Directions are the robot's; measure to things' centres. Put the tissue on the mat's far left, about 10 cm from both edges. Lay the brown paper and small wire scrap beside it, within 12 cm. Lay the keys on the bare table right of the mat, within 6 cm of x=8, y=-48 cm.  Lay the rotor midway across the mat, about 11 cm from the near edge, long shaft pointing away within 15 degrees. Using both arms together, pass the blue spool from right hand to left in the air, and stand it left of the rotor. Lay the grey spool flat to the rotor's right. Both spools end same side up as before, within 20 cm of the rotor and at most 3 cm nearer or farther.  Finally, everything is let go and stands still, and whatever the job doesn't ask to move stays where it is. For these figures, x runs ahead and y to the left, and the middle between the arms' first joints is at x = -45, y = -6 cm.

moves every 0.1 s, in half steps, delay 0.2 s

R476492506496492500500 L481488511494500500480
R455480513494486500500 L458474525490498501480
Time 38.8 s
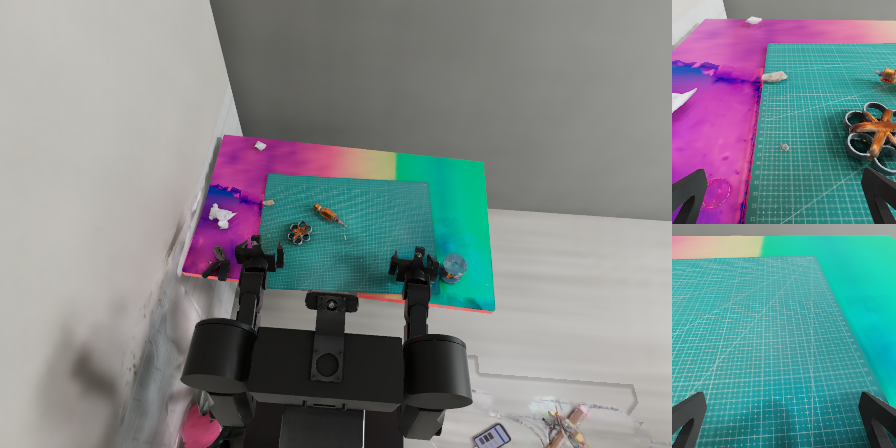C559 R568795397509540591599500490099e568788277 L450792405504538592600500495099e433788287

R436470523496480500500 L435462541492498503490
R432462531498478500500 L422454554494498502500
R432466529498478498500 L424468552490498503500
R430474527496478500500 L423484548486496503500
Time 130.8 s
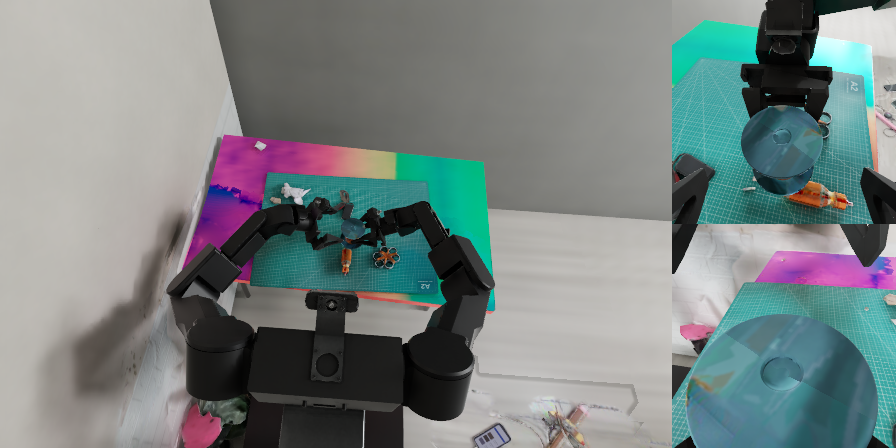C559 R518782406408538490490501600045e596741353 L512766405587546514516499401097e408754353

L519518511
L525516506
L522512504
L514510505
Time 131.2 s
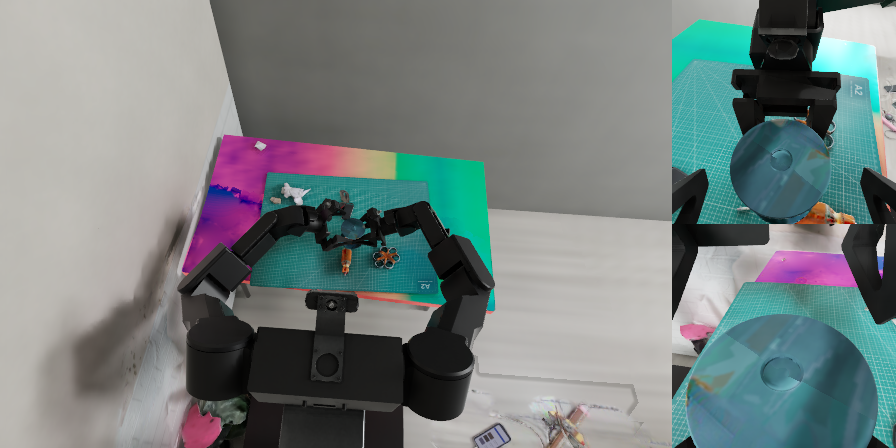C559 R518782406408538490490501599045e596741353 L518769405588546513516499401097e413756355

L506508506
L508508503
L510508505
L512508503
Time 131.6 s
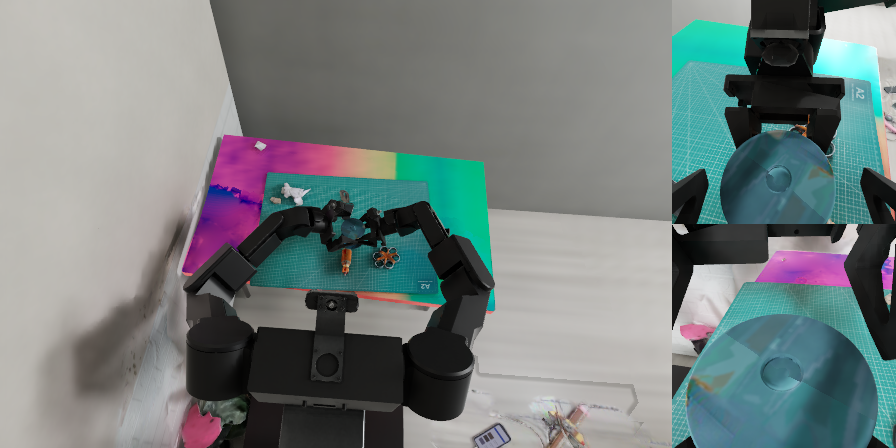C559 R518782406408538490490501599045e596741353 L520770406587546514516499401097e416756356

L512508505
L506506504
L500504504500500502465
L498502502502500502465
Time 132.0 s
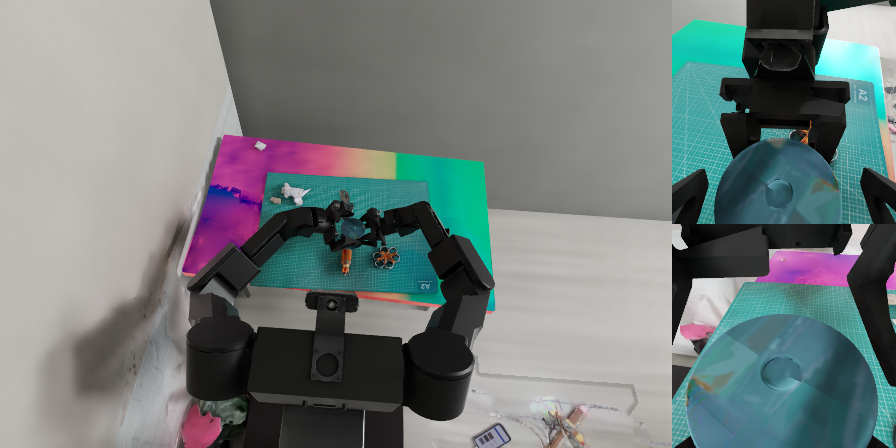C559 R518782406408538490490501599045e596741353 L523771406588546513516499401097e418757356

L498502504502498500479
L498502498500500500490
L498502496500500500490
L498502498500500500490
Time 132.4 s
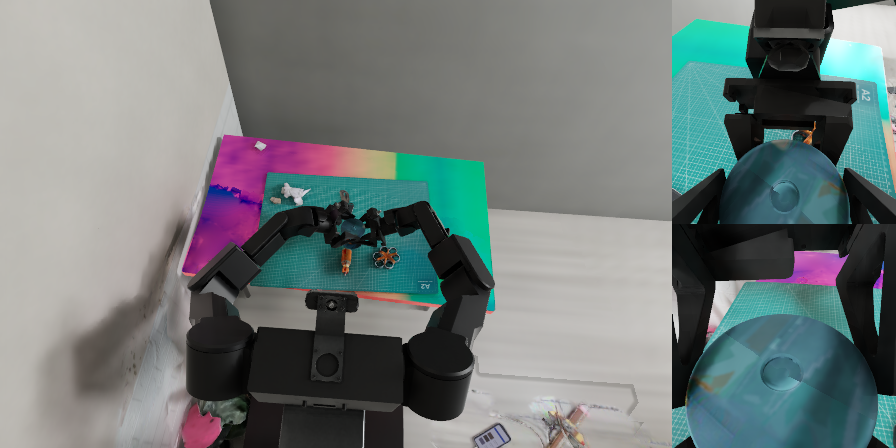C559 R518782406408538490490501599045e596741353 L523771407587547514516499401074e418757357

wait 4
R500500498500500500520
R500500500500500500520
R502502496500498500515
hold
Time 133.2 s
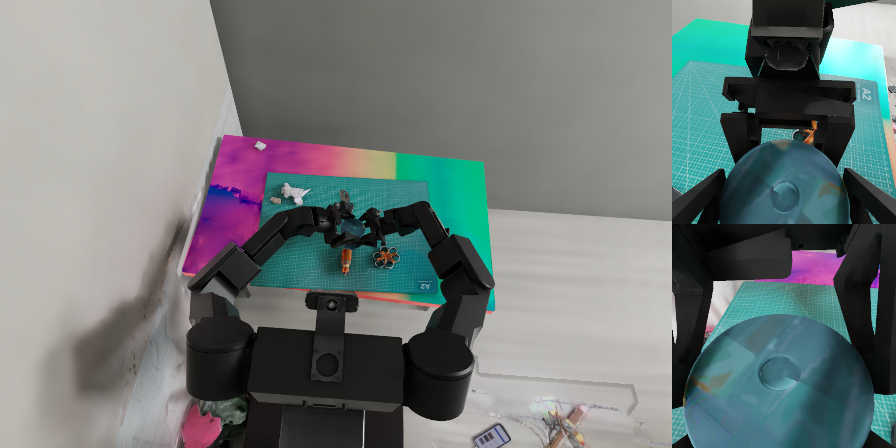C559 R518782407408538491490500600062e596741353 L523771407587547514516500401074e418757357

hold
hold
hold
R528490502
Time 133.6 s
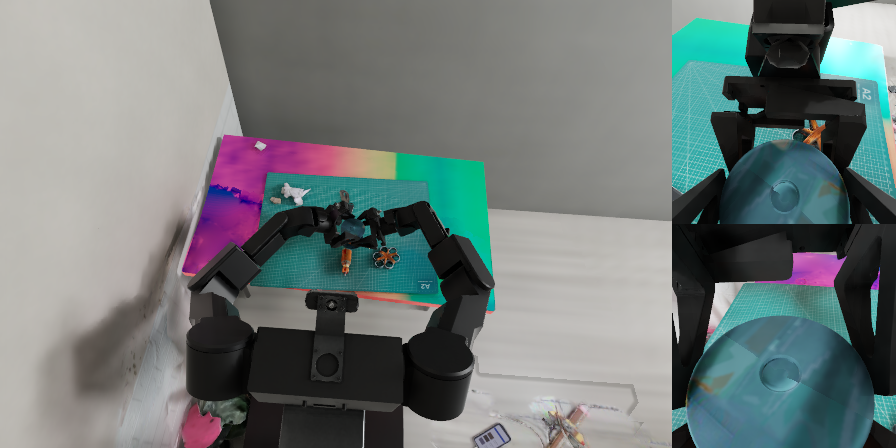C559 R518782406408538490490501599064e597741353 L523771407587547514516500401074e418757356

R555478506
R566474521502514496480 L478502500500486500490
R575478537503528492480e560466473 L456504501500474500490
R557490532501536492490e558480466 L435512487500468500490
R532508520499536484500 L425518488500464500490
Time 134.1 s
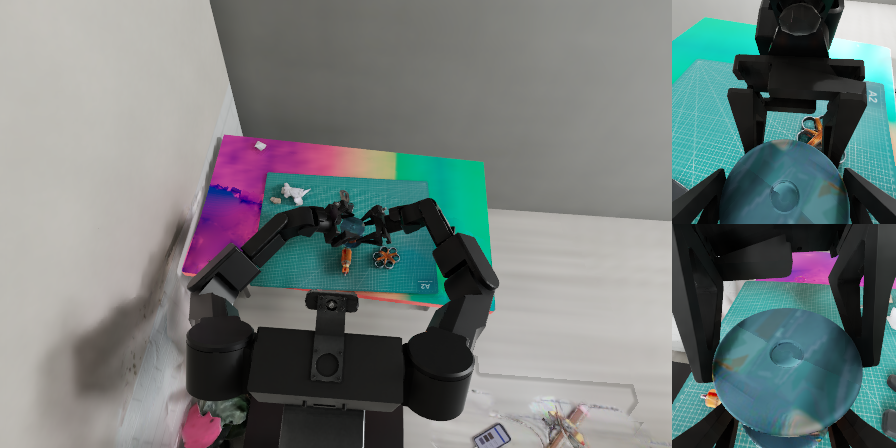C559 R525777410407537498498500600042e600739351 L520771408586546522525500403074e416759353

R505504514499534490500 L427512483502464498490
R500514506495532492500 L431510483502464498490
R503516508493534492500 L432514481500464498490
R503508514495536492500 L433520483500462500490
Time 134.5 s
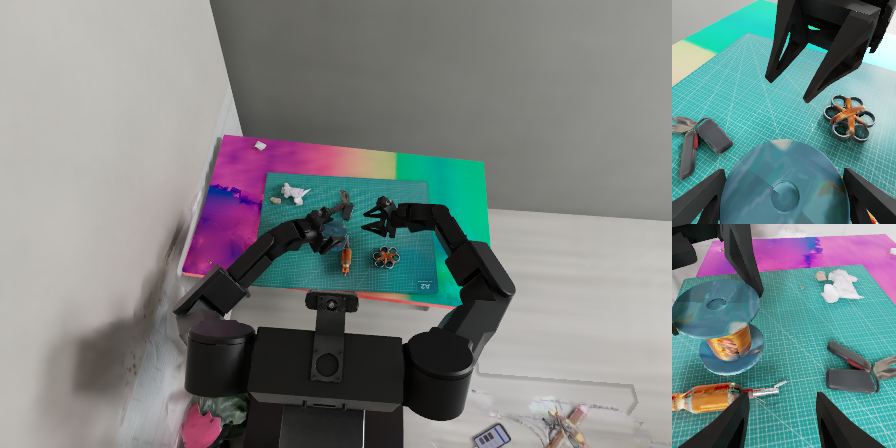C559 R527779417415547522525500597043e607739346 L505775407576547545551500414074e408765339

R499504510498534494500 L435524483500464500490
R495508508496534494500 L439526483500466498490
R493512509494534494500 L453534487500470500490
R484510507494534496500 L467540488500474500490e514530445
